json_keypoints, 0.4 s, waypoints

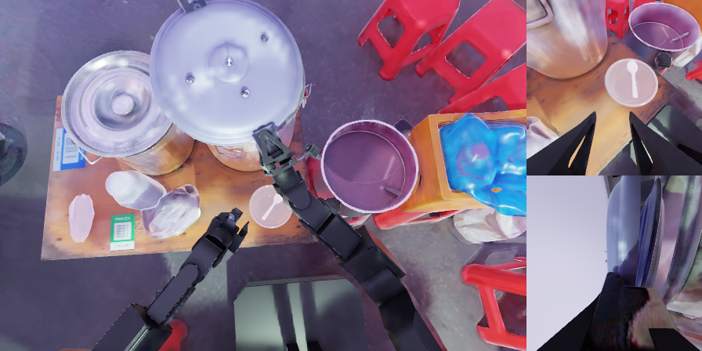R 612 118 394, 86 41 29, 25 15 -96, 28. L 448 204 142, 53 -46 -71, -65 -76 0, 48. Camera 358 131 1068, 23 -1 -97, -8 -100 -1
{"right": {"points": [508.6, 68.3, 358.7, 606.2, 113.8, 416.8, 618.3, 121.2, 370.5]}, "left": {"points": [383.6, 258.5, 227.4, 425.6, 177.7, 142.1, 469.6, 229.5, 141.8]}}

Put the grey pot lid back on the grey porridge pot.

{"right": {"points": [511.1, 63.6, 377.6, 603.4, 105.7, 442.5, 611.6, 110.0, 424.8]}, "left": {"points": [383.9, 258.2, 227.9, 425.8, 178.0, 142.3, 469.2, 229.4, 141.8]}}
